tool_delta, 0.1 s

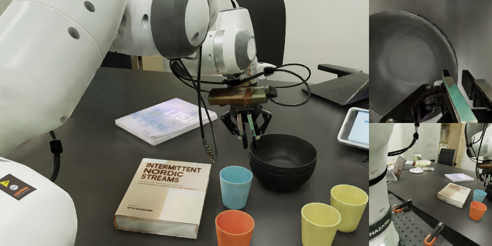R 172 525 969, 19 98 -7, -92 20 33, 23. Camera 621, 0 43 90, 100 0 0

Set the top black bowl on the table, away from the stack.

R500500500500500500498
